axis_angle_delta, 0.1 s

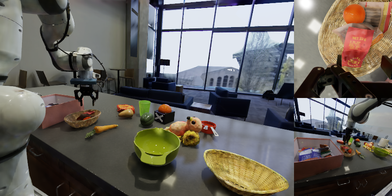R 519 253 110, 0 -1 -100, -55 83 -1, 68. Camera -127 -444 382, 89 39 -23, 41 -91 4

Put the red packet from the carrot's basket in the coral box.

position: 0.2 -0.2 -1.0; rotation: -0.13 0.46 -0.88 2.8; gripper: 6.8
